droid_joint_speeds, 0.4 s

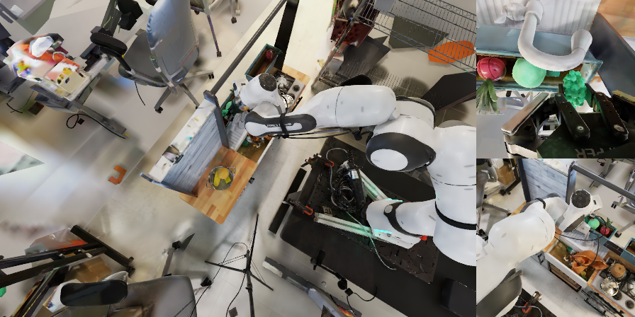R joints -14 60 13 -73 -1 159 -18, 850 -46 332, 46 12 -88, -17 98 4, 37. Camera 558 315 1152, 14 -22 -96, -85 -53 0

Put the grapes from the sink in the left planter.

[0.02, 0.18, 0.00, 0.19, -0.01, -0.01, 0.01, 1.00]
